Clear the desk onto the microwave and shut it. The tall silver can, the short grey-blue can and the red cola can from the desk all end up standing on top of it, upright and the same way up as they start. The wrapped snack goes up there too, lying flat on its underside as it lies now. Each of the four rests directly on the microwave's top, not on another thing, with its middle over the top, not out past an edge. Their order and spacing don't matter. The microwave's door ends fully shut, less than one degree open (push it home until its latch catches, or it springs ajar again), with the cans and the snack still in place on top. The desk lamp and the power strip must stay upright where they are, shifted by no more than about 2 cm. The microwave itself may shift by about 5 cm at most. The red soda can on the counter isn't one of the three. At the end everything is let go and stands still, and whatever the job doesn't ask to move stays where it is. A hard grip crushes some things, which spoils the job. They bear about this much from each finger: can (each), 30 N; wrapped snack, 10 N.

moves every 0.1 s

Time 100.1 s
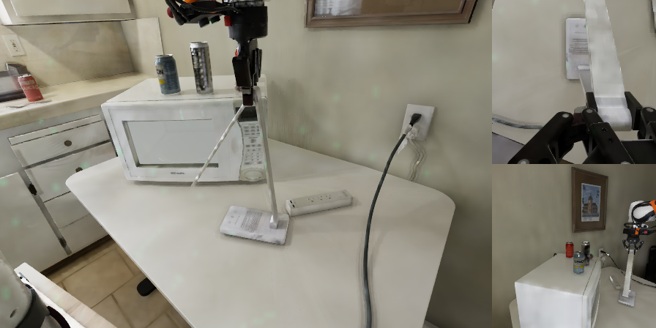C530 R496540386499600500527501596034e414453302

R503506500
R504505501
R505504501
R505504501
R505504501
R505504501
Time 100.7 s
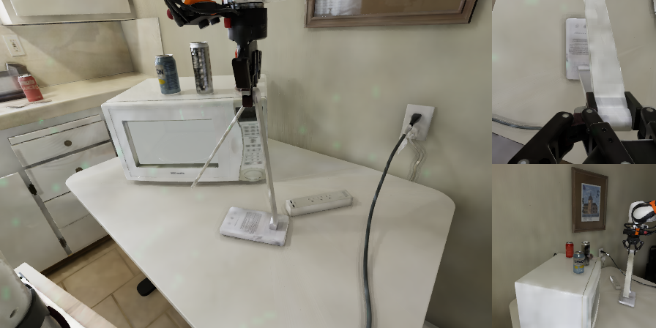C530 R496541386499600499527501596034e414453302

R504504501
R503503501
R502503500
R501502500
